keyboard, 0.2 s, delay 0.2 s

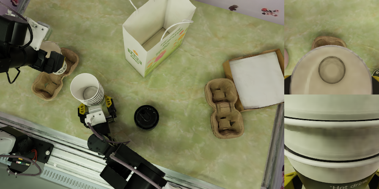R -175 832 179, -27 12 95, 96 -1 28, 72. L -307 694 305, 19 87 45, 91 1 -41, 87. Camera 888, -1 97 24, 100 1 0

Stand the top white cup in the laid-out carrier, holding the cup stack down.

R> x1 L> a1 f1 x2
